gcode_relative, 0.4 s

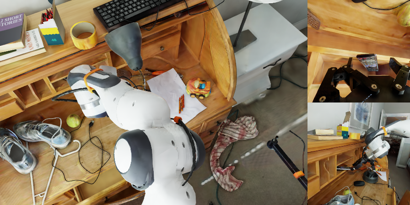R 721 -2 319, 65 36 -67, -48 87 0, 89. Camera 32 -61 1311, 46 -16 -87, -33 -94 0

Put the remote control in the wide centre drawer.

G91 G1 X3.2 Y6.7 Z-6.7 A1.2 B-1.3 C2.2 S88.4
